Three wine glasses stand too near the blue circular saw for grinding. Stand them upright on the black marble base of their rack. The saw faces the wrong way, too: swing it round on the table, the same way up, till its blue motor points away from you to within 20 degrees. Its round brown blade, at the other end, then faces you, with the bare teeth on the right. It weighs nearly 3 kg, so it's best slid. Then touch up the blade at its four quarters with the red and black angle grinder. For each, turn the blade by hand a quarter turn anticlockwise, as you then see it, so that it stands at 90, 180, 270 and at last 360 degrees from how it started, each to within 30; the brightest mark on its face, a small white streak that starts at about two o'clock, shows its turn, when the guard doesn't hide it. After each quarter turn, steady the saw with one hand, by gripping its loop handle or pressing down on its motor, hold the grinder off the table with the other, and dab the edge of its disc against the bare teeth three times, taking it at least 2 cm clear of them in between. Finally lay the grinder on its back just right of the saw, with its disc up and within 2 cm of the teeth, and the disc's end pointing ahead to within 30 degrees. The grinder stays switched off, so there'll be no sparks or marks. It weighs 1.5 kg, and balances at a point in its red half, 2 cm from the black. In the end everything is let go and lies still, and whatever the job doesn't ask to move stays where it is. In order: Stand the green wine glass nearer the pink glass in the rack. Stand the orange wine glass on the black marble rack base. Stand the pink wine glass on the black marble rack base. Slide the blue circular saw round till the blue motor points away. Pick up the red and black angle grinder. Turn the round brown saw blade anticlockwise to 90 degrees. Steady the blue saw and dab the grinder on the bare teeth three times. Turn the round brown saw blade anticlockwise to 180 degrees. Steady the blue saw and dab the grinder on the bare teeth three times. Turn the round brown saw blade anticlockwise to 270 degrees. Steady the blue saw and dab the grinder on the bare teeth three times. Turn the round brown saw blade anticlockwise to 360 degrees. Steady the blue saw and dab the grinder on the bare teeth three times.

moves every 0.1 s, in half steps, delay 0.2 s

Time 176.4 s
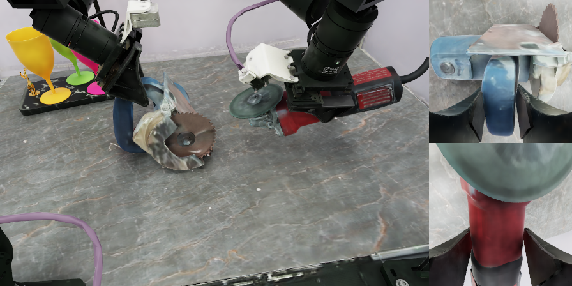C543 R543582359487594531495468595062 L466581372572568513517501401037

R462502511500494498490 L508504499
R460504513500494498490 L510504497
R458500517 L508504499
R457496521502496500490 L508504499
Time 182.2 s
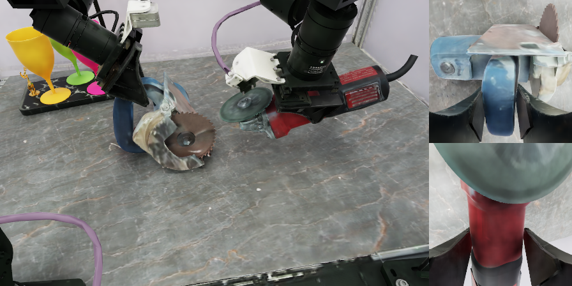C543 R539583360488596526490473596062 L466581372572568513517501401037

R466508512496500500490 L508504499
R468504512 L508504499
R466506514496500500490 L508504499
R466506512496500500490 L510504497
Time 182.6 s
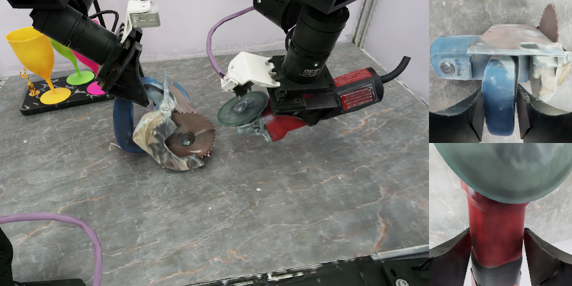C543 R537585359489596524488474596062 L466581372572568513517501401037

R469504510 L510504499
R467508510496500498490 L508504499
R465510510496498500490 L508504499
R463510509 L508504499
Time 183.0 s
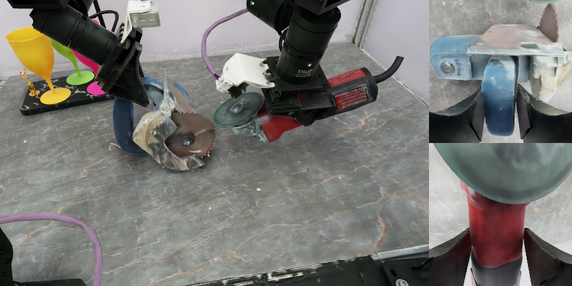C543 R535585360490597524487475596062 L466581372572568513517501401037

R500500500500500500490 L508504499
R500500500 L508504499
L508504499
L508504499
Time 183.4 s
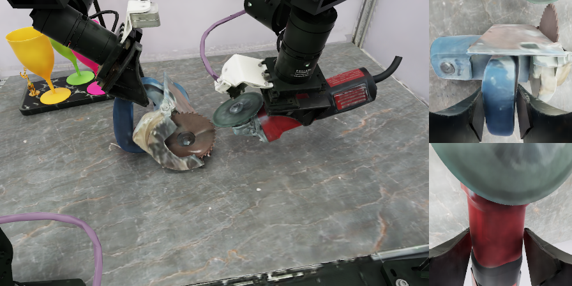C543 R535586361491597523487476596062 L466581372572568513517501401037

R515490496502502502490 L508504499
R533480496503506504490 L508504499
R537476495503508504490 L508504499
R537476496504508502490 L508504499
R531484498502508500490 L508504499
R525494495 L508504499
R525498493498506498490 L508504499
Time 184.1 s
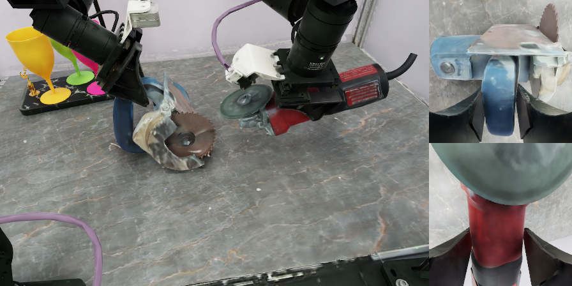C543 R539582360488596527491472596062 L466581372572568513517501401037

R525498495 L508504499
R519496496 L508504499
R512496498 L508504499
R508500499 L508504499
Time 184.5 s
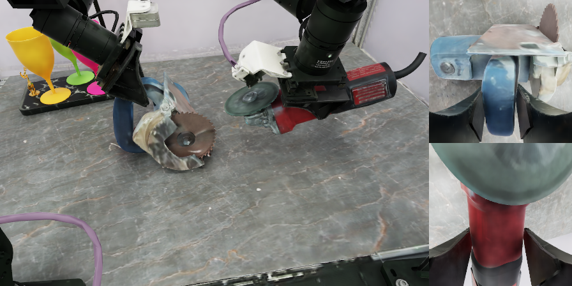C543 R541581360488596527493472596062 L466581372572568513517501401037

R506500499 L508504499
R506500499 L508504499
R506500499 L508504499
R506500499 L508504499
L508504499
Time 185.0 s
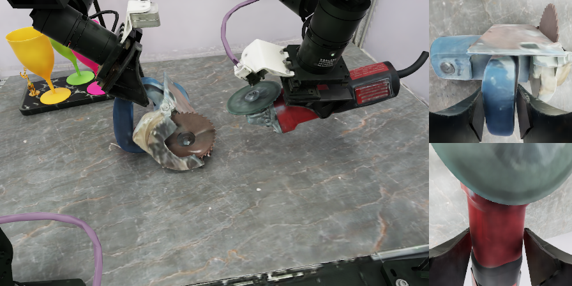C543 R542581360489596527493472596062 L466581372572568513517501401037

L508504499
L508504499
L508504499
R510498497502498500490 L508504499498502498534
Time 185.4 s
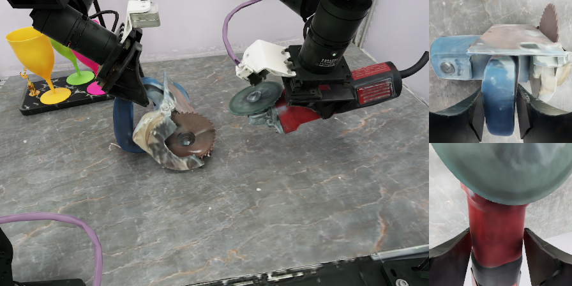C543 R543581360489596526493473596062 L466581372572568513517501401037

R521498493502496500490 L508504499498502498534
R547498482502488498490 L508500499499502496533
R566498474500484496490 L496500503
R579498467499478496490 L485484506500496504500
R583498466497474494490 L481468508501496506500
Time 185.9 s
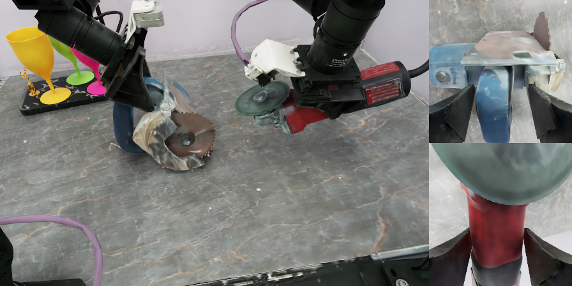C543 R547580358488596527492472596062 L470581370575566510514499401070

R573502467497472496490 L479440505501496508500
R562506469495472495490 L476422501499496510500
R543510475494472497490 L472422495495494511500
R545510477494470497490 L495434479486490518500
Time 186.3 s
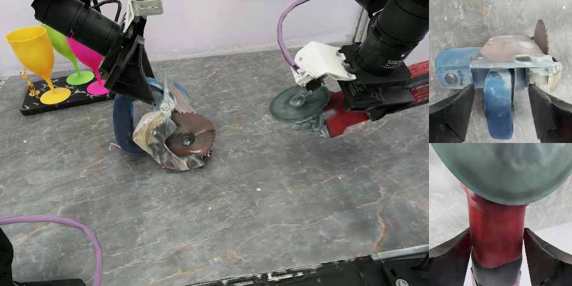C543 R560578353489595528486471595062 L470577372575565511514501401070

R549510478494470499490 L517450464477486525500
R536510484494474499490 L517474464475486525500
R515512492494478499490 L527494465472482531493
R490516503494482503490 L526512471470474535493
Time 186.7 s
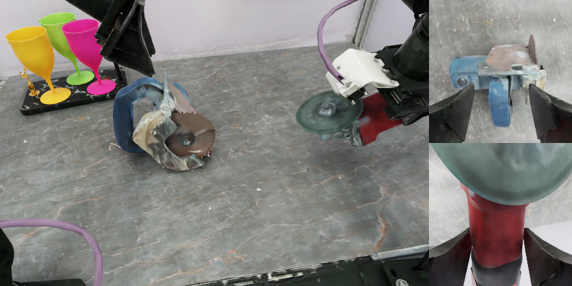C543 R572577348488596526477472593062 L475562371574566509512501401070

R479518509495486505490 L531516476469472536494
R478516513497490506490 L542522473475474541500
R480514514497492506490 L541528479478474546500
R480514514497494506490 L524530487484474544500
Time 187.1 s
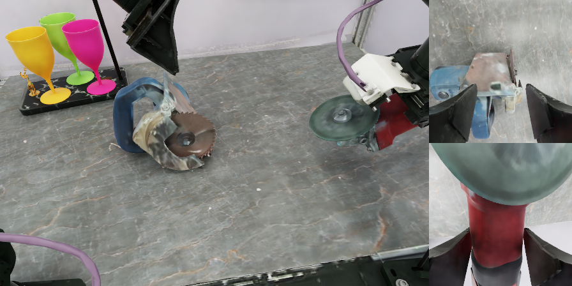C543 R575577346489596524471473592062 L485561365568573502514490401064

R482512514497496506490 L519544492488476549500
R486512514497496506490 L515554496493478554500
R488508513 L506550503498482548500
R493502507 L503562506500486548500
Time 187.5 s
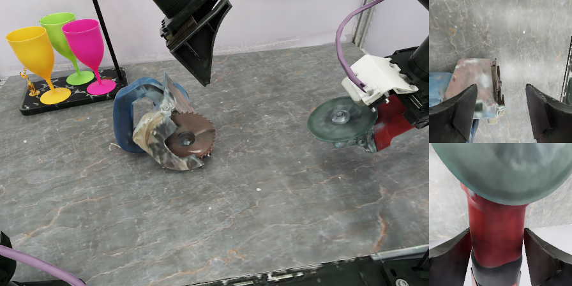C543 R574578346487597523470474592062 L496565360556583496518484403063

R498498504 L492572513500486548500
R500498498 L489568521502486547500
L489578523504488549500
L487580521504490549500
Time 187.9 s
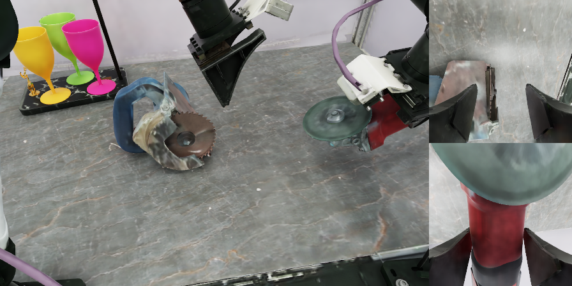C543 R573579348485596523469474591062 L502573357543590493521483404063

L485580522506490547500
L475574519507490543500
L466564516507490537500
L462548515510492531500
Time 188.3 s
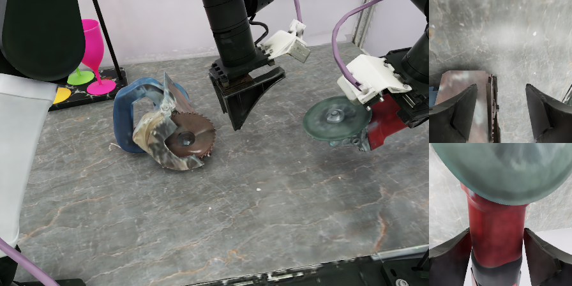C543 R573579348485596523469474591062 L507588358525596490523484404063

L462534517511492526500
L458536513509492525493
L460538511507492523493
L460538511507494521495
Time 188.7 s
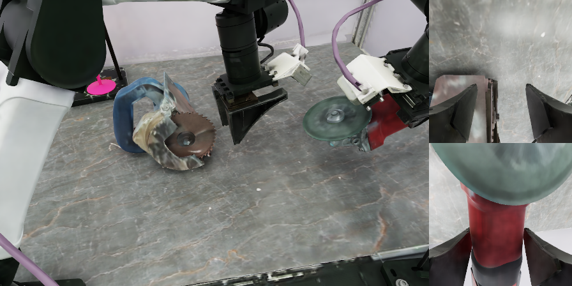C543 R573579348485596523469474591062 L506594357517598490525486404062

L462534511508494519500
L462532511510494519500
L464528514510494517500
L464526514510494517500
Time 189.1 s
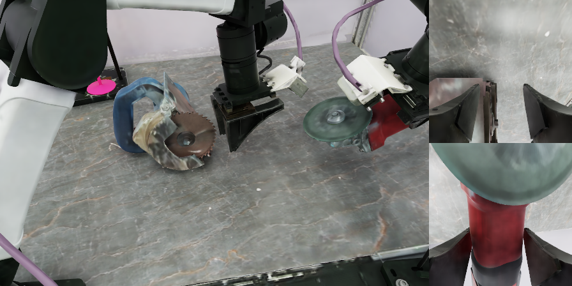C543 R573579347485596522469474592062 L504598356514598489525486404057

L466518516510494515500
L468512516510494515500
L470506518510494515500
L470504518510494515500
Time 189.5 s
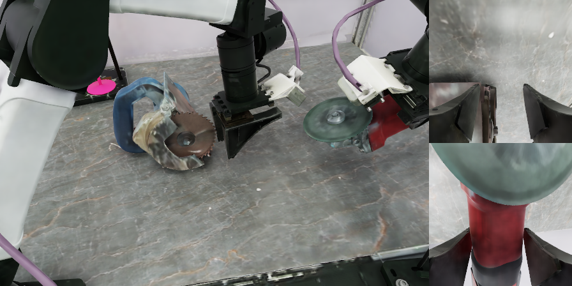C543 R573579347485596522469474592062 L504601355512599489526486404057

L470504516510494515500
L470504516510494515500
L470504514508494513500
L476502513507496511500
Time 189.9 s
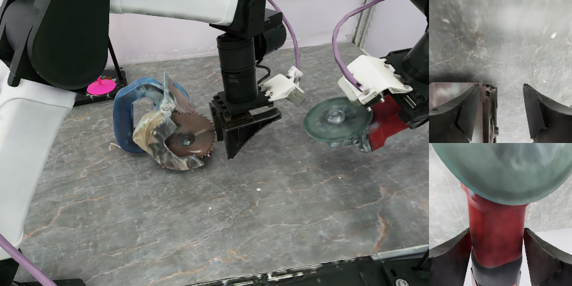C543 R573579347485596522469474592062 L503602355512599490526487404057

L483500510505498507500
L491496509
L495496505
L498496502
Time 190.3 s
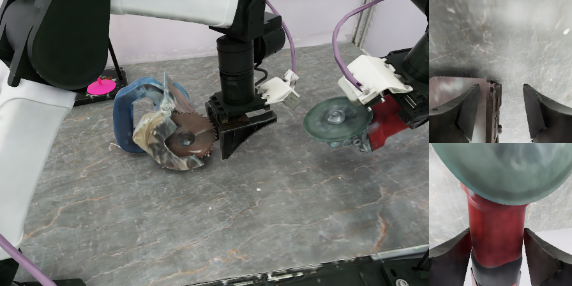C543 R573578347485596522469474592062 L501603357506600493528492404057

L500496500
L500496500
L502494500
L502494500
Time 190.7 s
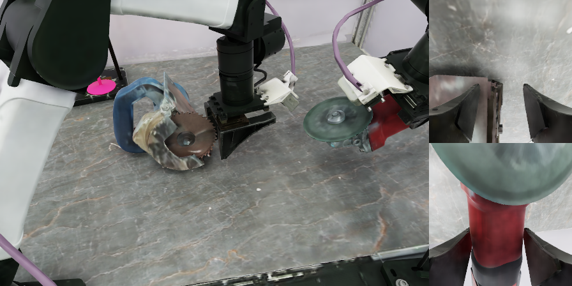C543 R573578347485596522469474592062 L500603357505600494528493404057

L502494500
L502494500
L502494500
L502494500
L502494500
L502494500
L502494500
L502496500
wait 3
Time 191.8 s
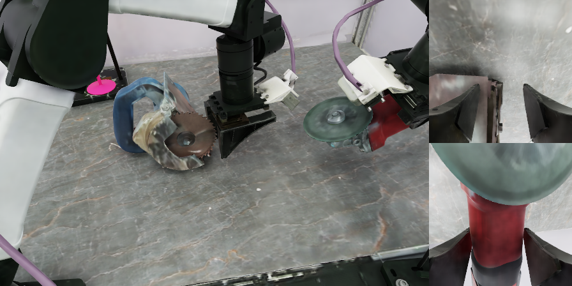C543 R573578347485596522469474592062 L500602357506600494528493404057

hold
L500500500500500500460
L500500500500500502460
L500500500500500502461
L500500500500500500487
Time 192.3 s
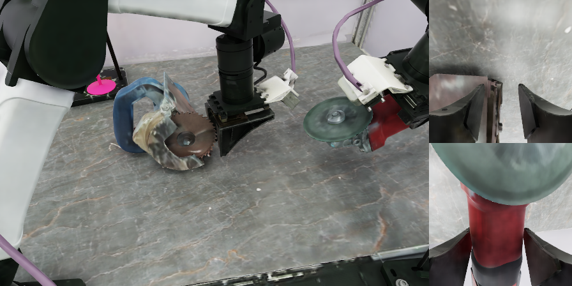C543 R573578347485596522469474592062 L500602357506600494528492404045

L502500502500500500494
L503500494
L503500494
L503500494
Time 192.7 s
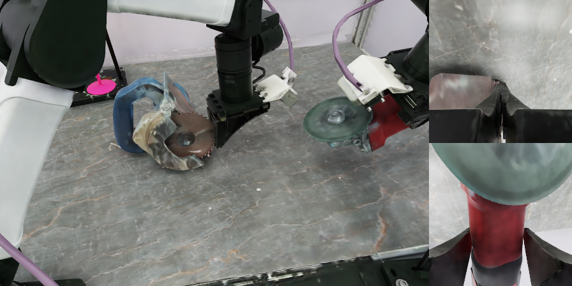C543 R573578347485596522469474592062 L500602358507600495528493404002

L500482498499500494500
L500464498500498486500
L496450500501498478500
L494438497501498472500
L487440494501500472500
L483450494501500474500
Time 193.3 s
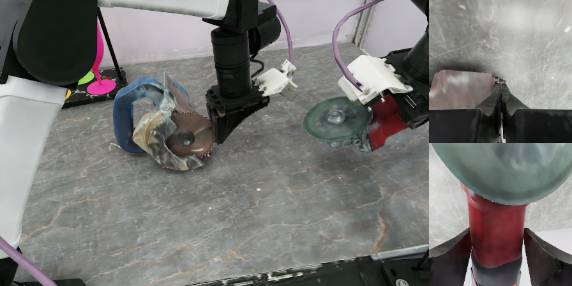C543 R573578347485596522469474592062 L500598358512599496529493405002

L479464493501502476500
L479470491501502476500
L475472491501502476500
L473472491501502476500
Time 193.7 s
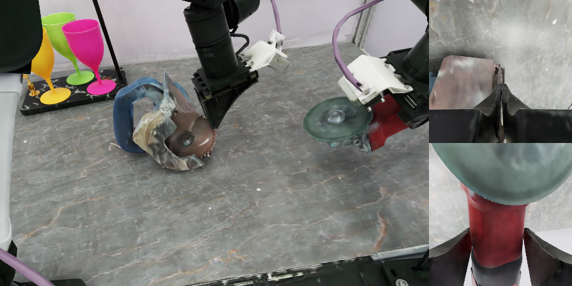C543 R573578347485596522469474592062 L498590359526597499530491405003

L469474490501502474500
L469476490501502474500
L467480490501502474500
L467482490501502474500
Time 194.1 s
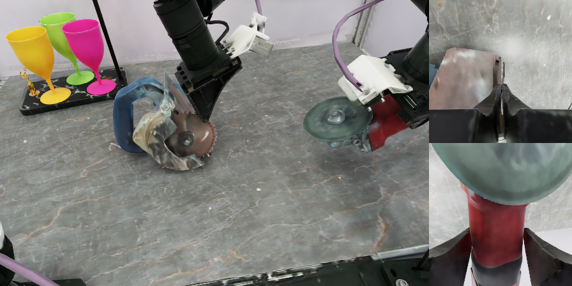C543 R573578347485596522469474592062 L494585358537593501529489405004

L479488491500504480500
L491494493499504488500
L501498494499504494500
L503500494499504496500
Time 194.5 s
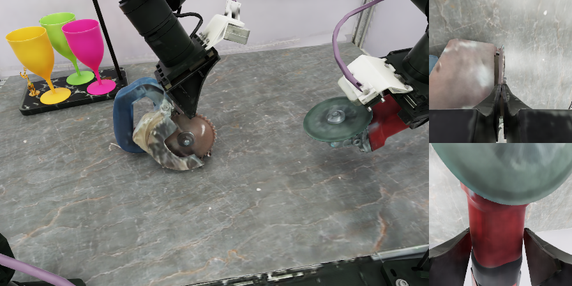C543 R573578347485596522469474592062 L488582358546589502529487405004

L503500492499504496500
L503500492499504496500
L503500492499504496500
L503500494
